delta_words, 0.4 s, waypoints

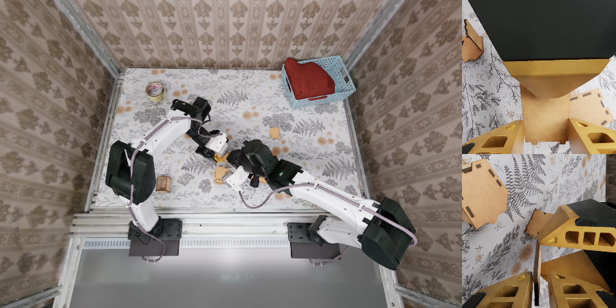R 4 701 226, -64 66 39, -56 -75 35, 10. L -27 722 247, 63 68 -37, -51 -1 -86, 32. Camera 850, 1 94 33, 100 -1 0

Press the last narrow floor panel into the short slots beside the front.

R right 2 down 2 near 1 tipright 1 close 10 L right 0 tipaway 0 close 8
